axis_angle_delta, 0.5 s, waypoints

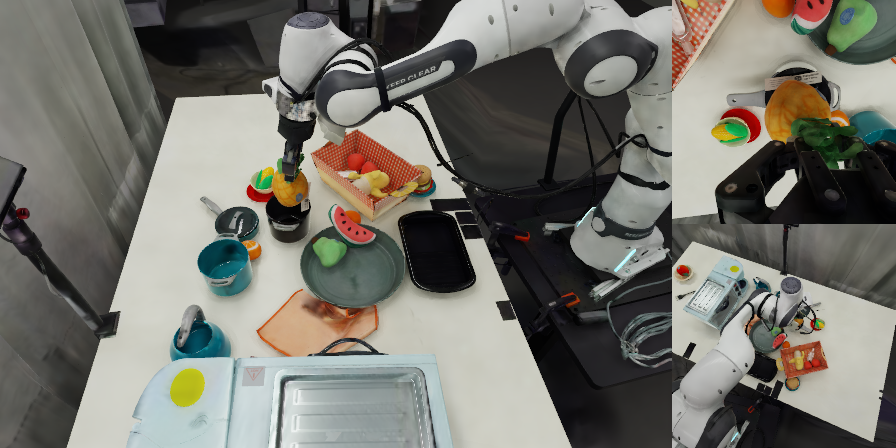R 736 -242 211, 16 -6 -99, 35 94 0, 29. Camera 813 492 843, -16 -65 -74, -97 24 0

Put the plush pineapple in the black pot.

position: 0.4 0.3 -6.4; rotation: 0.30 -0.95 0.09 0.8; gripper: 0.0
